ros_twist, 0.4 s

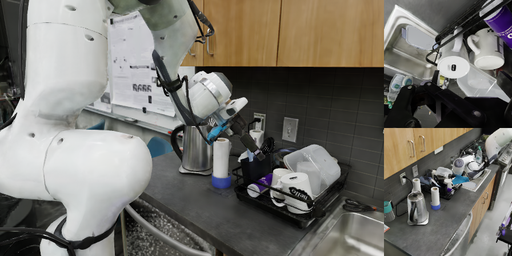R 599 36 217, 35 -57 -74, 75 64 -14, 89. Camera -99 -395 520, 65 72 -25, 74 -67 -1

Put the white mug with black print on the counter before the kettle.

twist: {linear: {x: 0.000, y: -0.027, z: -0.008}, angular: {x: -0.02, y: 0.01, z: -0.08}}
gripper: {position: 0.089}
